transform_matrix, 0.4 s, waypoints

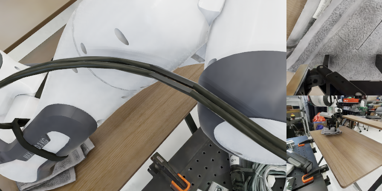R 575 314 20, 2 0 -100, -43 90 -1, 79. Camera 200 336 781, 34 -34 -88, -70 -71 0
matrix: -0.902 -0.431 0.023 0.575 -0.431 0.902 0.004 0.314 -0.023 -0.006 -1.000 0.020; gripper: 0.079

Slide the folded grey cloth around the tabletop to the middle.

matrix: -0.898 -0.440 0.003 0.656 -0.440 0.898 -0.020 0.318 0.006 -0.019 -1.000 0.015; gripper: 0.078
